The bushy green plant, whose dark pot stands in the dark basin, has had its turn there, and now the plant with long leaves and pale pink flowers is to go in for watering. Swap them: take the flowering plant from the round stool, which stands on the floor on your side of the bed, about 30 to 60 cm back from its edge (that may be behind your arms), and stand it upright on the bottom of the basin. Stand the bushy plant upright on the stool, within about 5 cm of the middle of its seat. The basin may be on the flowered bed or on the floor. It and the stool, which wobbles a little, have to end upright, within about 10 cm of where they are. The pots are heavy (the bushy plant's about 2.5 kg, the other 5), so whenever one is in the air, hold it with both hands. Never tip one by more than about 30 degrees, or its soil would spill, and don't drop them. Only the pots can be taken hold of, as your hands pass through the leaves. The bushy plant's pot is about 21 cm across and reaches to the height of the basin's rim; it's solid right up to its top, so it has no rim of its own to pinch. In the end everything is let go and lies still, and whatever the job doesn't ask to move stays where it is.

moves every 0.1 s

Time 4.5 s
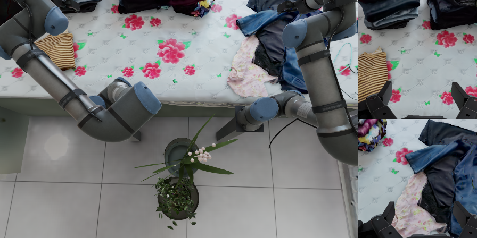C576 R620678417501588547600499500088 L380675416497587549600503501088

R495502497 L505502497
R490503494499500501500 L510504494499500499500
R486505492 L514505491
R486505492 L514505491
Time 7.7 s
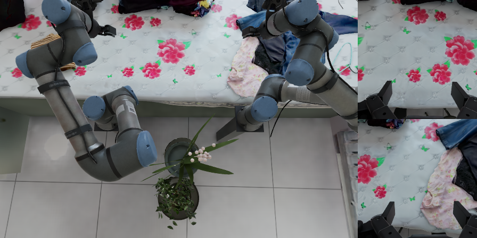C576 R583691394490592539600509502088 L418689394508591541600492499088

R487505493499500501500 L512505492499500499500
R487504492 L512504492498500499500
R486504492499500502500 L513505491
R486504492 L514506491499501499500
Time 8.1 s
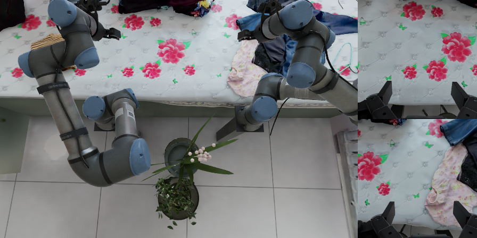C576 R578692391489592538599511502088 L423690391509591539600490499088

R486505493499500501500 L513506492
R486505492499499501500 L514505492499501499500
R487505493 L514505491
R487504493499500501500 L513505492498500499500
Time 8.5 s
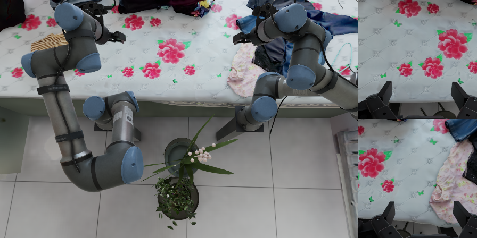C576 R573694388487592537599512503088 L428692388511592538599489498088

R487505492499500501500 L512505492
R487505492 L513504492499500498500
R486505492499499501500 L513505491
R486504493 L514505491499501498500
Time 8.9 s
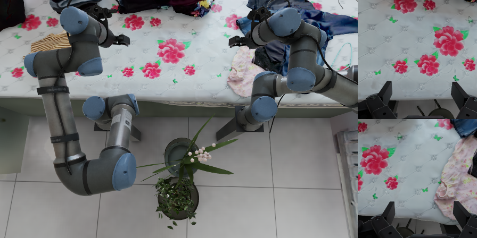C576 R569695385486592536599513503088 L433694385513592538599487498088

R486505493499500502500 L514505491
R485506492 L514505492
R486505492 L513506492499500499500
R487504493499500501500 L512506492
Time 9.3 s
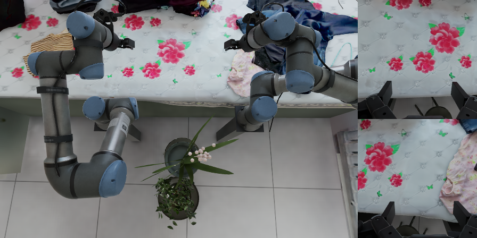C576 R564697382485592535599515503088 L438695383514592537599486497088

R488504493 L512505492498500499500
R487505492498500501500 L513505491
R486506490 L513506491498500499500
R487506491499500501500 L513505491
